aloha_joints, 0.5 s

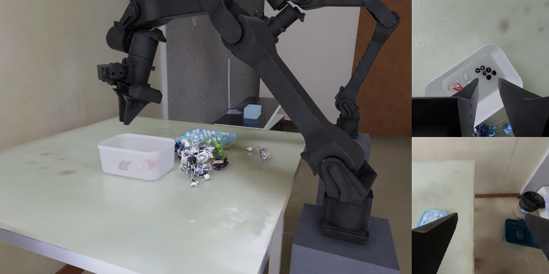R joints -1 71 74 -44 0 0, 355 -314 282, 76 -2 -65, -2 -100 0, 86. L joints -13 133 130 -78 -15 -71, 483 247 127, 22 23 -95, 85 -51 7, 25. Camera 27 793 280, 40 -87 -28, -91 -42 0
[-0.221, 2.318, 2.278, -1.362, -0.269, -1.239, 0.29, -0.010, 1.231, 1.298, -0.772, 0.008, 0.006, 1.00]

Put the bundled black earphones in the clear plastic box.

[-0.263, 2.224, 2.099, -1.311, -0.220, -1.336, 0.29, -0.010, 1.231, 1.298, -0.772, 0.008, 0.006, 1.00]
